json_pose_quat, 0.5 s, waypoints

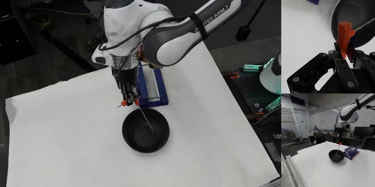R 692 51 170, 4 20 -98, -30 93 18, 19. Camera 745 427 840, -13 -50 -86, -97 25 0
{"arm": {"position": [0.692, 0.051, 0.170], "rotation": [0.036, -0.151, 0.983, 0.099], "gripper": 0.019}}

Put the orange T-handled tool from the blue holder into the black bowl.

{"arm": {"position": [0.691, 0.061, 0.175], "rotation": [0.034, -0.152, 0.980, 0.124], "gripper": 0.000}}
